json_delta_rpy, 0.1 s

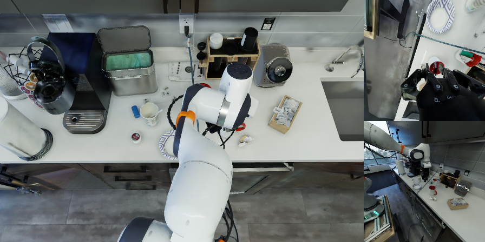R 556 -201 225, 2 -4 -100, 93 36 0, 39. Camera 143 -49 1061, 45 2 -89, 3 -100 0

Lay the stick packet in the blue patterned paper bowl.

{"arm": {"position": {"x": 9.6, "y": -18.4, "z": -0.7}, "rotation": {"roll": 0.3, "pitch": 0.2, "yaw": -3.2}}}
